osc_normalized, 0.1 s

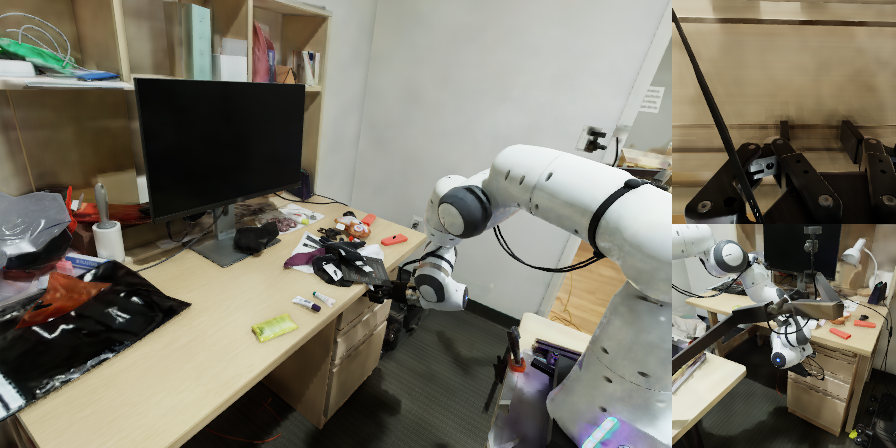R 601 -396 -138, 92 -4 -39, 5 100 1, 51. Camera 178 585 590, 47 -78 -42, -83 -55 10

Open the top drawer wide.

[0.012, 0.002, 0.004, -0.001, -0.060, 0.000, -0.14]
